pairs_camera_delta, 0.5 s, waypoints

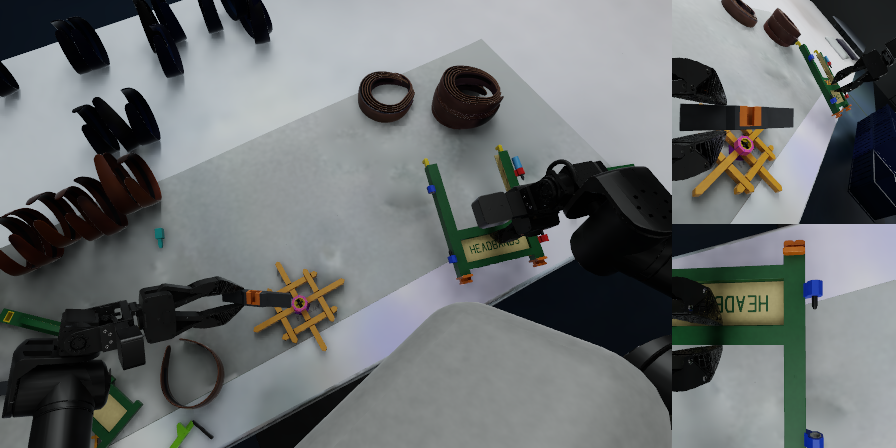R 321 7 825, -11 25 96, -23 -95 22, 20. L -183 136 748, 85 -10 51, 1 98 19, 26. Camera 872, 0 -38 -93

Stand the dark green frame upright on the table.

R: position x=+42 y=-16 z=-37 rotation rx=+6.8 ry=+0.9 rz=-5.0 grip=-20 | L: position x=+0 y=+0 z=+0 grip=-26
